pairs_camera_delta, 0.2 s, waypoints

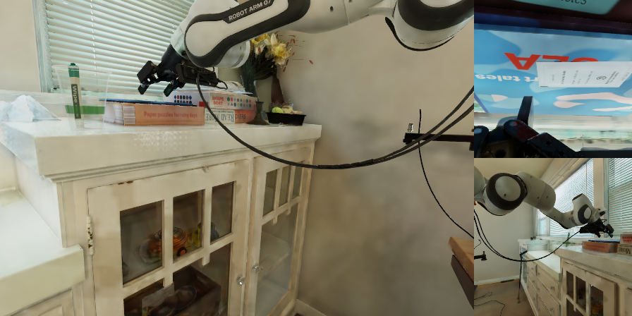R -252 -194 743, -66 53 53, -54 14 -83, 88. Camera 63, 6 -98 -20

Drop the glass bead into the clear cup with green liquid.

position x=+34 y=-37 z=-21 rotation rx=-0.7 ry=+0.8 rz=-0.4 grip=-1
